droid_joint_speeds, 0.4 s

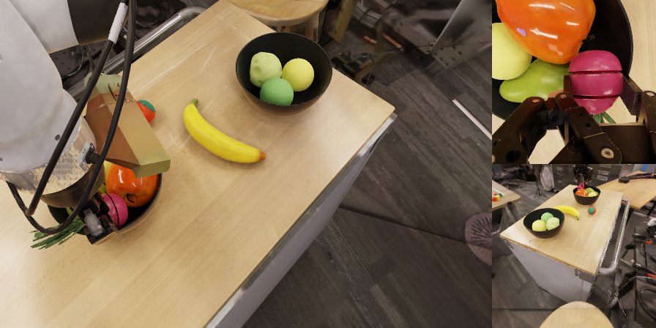R joints 3 24 -23 -99 7 120 86, 615 -197 78, -6 -4 -100, 95 -31 -5, 50. Camera 879 -195 553, -30 35 -89, 76 65 0

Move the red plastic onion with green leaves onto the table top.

[0.01, -0.08, -0.01, 0.01, -0.03, -0.09, 0.00, 0.89]
